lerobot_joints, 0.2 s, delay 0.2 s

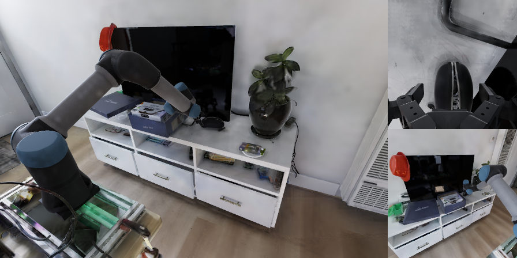R joints -191 -26 72 -161 -104 -121, 840 -95 57, 35 -33 -88, 91 33 24, 84. Camera -180 -632 698, 73 44 -52, 48 -87 -6
{"j1.pos": -191.4, "j2.pos": -25.6, "j3.pos": 72.4, "j4.pos": -161.3, "j5.pos": -104.4, "j6.pos": -121.4, "grip.pos": 99}

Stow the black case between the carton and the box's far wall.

{"j1.pos": -192.4, "j2.pos": -22.0, "j3.pos": 66.7, "j4.pos": -158.4, "j5.pos": -105.2, "j6.pos": -121.3, "grip.pos": 99}
